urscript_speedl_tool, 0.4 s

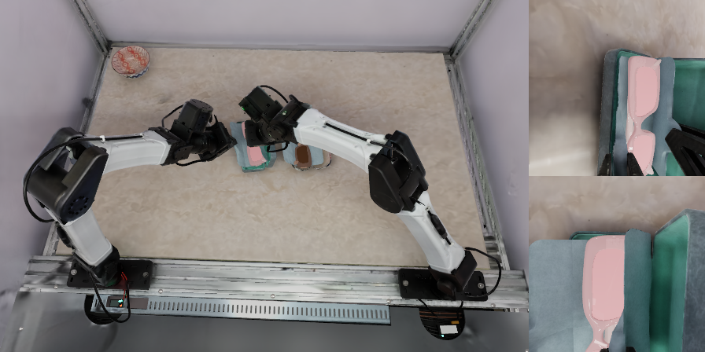R -30 863 526, -29 87 41, 95 21 23, 8. L -102 871 508, 54 73 41, 74 -65 19, 8. Camera 932, -1 91 42, 100 1 0

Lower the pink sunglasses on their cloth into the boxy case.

speedl(in_tool([-0.003, -0.023, 0.005, -0.03, 0.01, 0.07]), a=5) # right
rq_move(255) # right
speedl(in_tool([0.010, -0.018, -0.008, -0.02, -0.06, 0.07]), a=5) # left
rq_move(255) # left
